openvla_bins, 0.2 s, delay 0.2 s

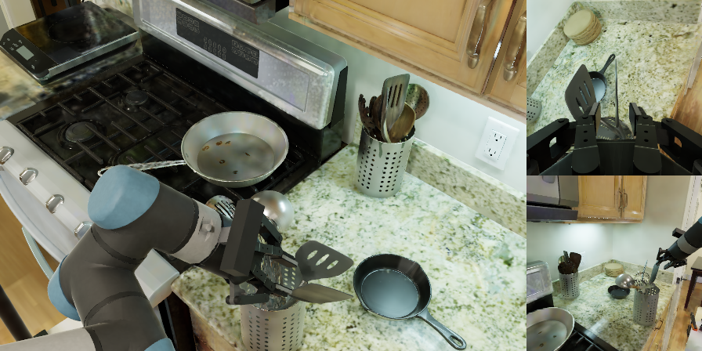R 28 145 777, 69 43 59, -22 89 -39, 34. Camera 943, 0 -72 -70

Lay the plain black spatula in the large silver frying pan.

134 132 133 128 128 128 103
